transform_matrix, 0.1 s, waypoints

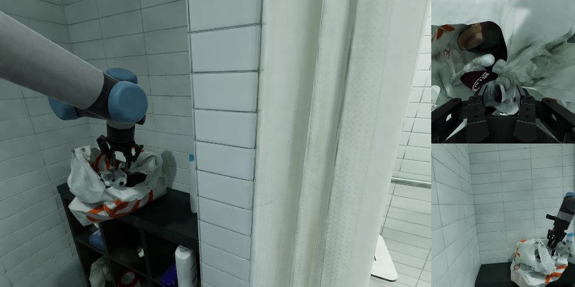R 572 29 208, 19 33 -92, 21 -93 -29, 40. Camera 34 -406 472, 93 19 -32, 20 -98 -2
matrix: 0.957 0.214 0.194 0.572 0.141 -0.933 0.332 0.029 0.252 -0.290 -0.923 0.208; gripper: 0.040

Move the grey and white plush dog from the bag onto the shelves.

matrix: 0.957 0.216 0.192 0.572 0.142 -0.931 0.336 0.031 0.251 -0.294 -0.922 0.207; gripper: 0.000
